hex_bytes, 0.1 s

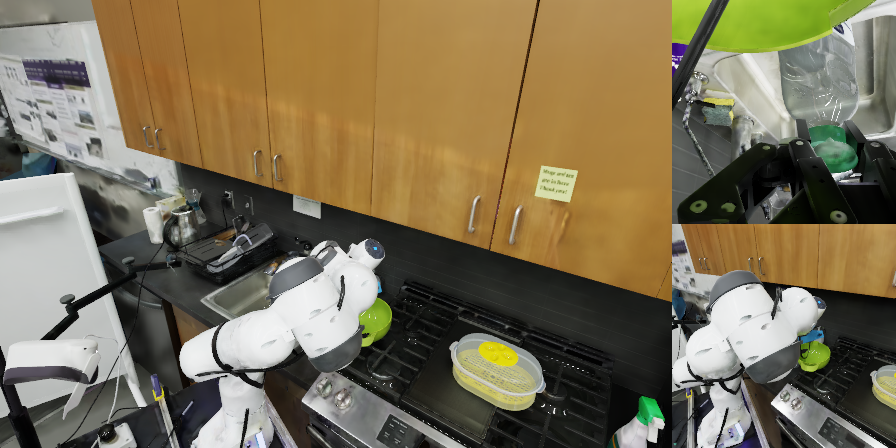R -14 781 1134, -37 76 54, -84 -2 -55, 30. Camera 1145, 0 42 91, 100 0 0

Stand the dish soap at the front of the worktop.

8158AD7F67EB8027E0FEF
